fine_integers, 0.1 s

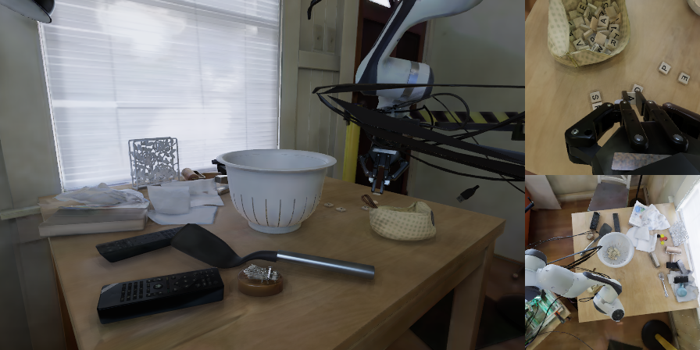R 403 -396 56, 12 38 -92, 97 -23 4, 17. Camera 503 455 275, 24 -94 -23, -97 -25 1
40323,-39583,5581,-22429,-17969,-5027,1705

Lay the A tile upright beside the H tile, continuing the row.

37192,-41921,4900,-20786,-19158,-4362,29
